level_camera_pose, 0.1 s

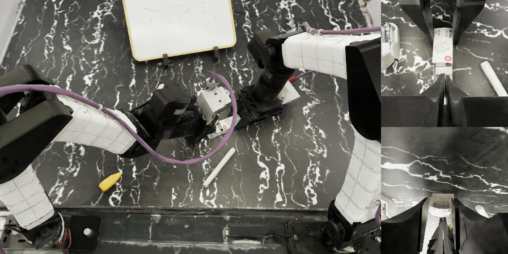R 128 693 391, -20 97 -10, 42 -1 -91, 32. L 59 672 357, 79 49 38, 43 1 -90, 0. Camera 707, 1 88 47, 100 -1 0
R532673348480597490542499409032 L515668339579549538543501410000

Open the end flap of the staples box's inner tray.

R532673348480598490542500409030 L514669339578549538544501410000
